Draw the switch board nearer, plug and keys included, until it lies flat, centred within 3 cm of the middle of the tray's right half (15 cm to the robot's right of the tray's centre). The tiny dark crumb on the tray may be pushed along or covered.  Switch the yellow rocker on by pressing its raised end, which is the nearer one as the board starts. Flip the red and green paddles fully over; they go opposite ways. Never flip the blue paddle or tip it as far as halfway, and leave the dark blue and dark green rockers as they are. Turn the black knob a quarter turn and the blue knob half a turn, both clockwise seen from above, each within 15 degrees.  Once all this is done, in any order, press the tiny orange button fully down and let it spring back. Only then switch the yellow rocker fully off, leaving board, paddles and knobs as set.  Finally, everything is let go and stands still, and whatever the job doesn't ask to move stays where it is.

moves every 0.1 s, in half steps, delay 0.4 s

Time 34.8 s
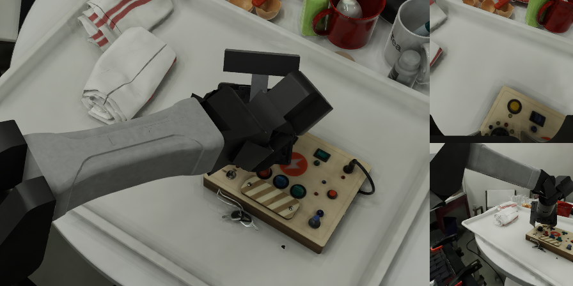C559 R512693365506570571600501491053

R500498500500500502460
R502498500500500500462
R504498501500500500480
R504498501500500500481
R506496501500500500481
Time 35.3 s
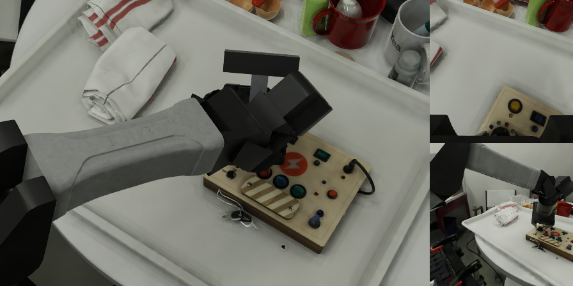C559 R511693365505571571600502491020

R506498501
R504498501
R509496504503508497490
R512494509503514495490
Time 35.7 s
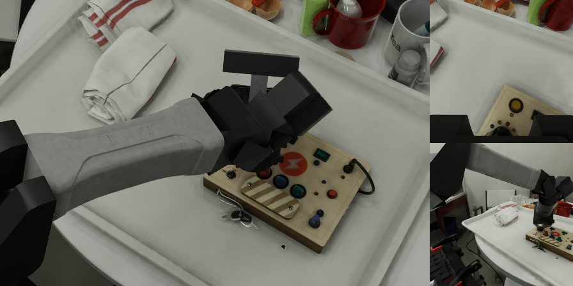C559 R511693365505571570600502491020

R510494508503522497490
R499494504500530500490
R493494496497538503490
R490492492495546505490
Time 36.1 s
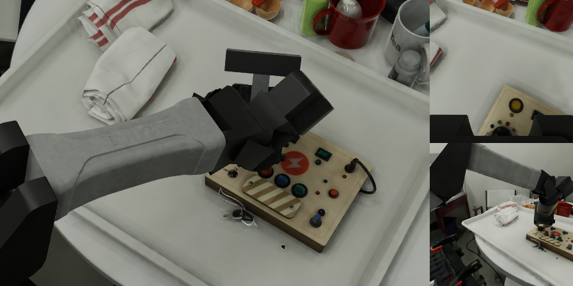C559 R513693366508569572599500489020

R488492489494552507490
R489494485494556509490
R488494481494560509490
R486496479496562509490
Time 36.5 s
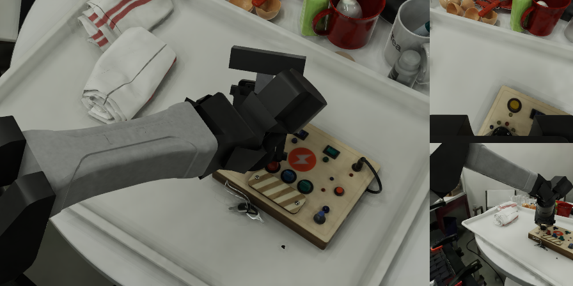C559 R515693368518567572598498478019

R485498476496562509490
R483498474496564509490
R482500471496564509490
R480500469496564509490
